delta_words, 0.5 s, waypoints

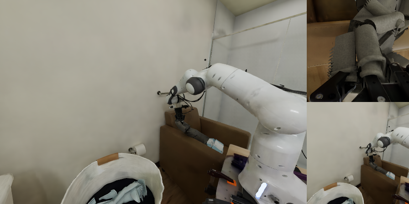R 296 447 983, 22 95 -20, 49 -28 -82, 23. Camera 446, 0 22 98, 100 -1 0

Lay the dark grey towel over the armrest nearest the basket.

R left 17 down 62 away 13 ccw 2 tipleft 6 close 23
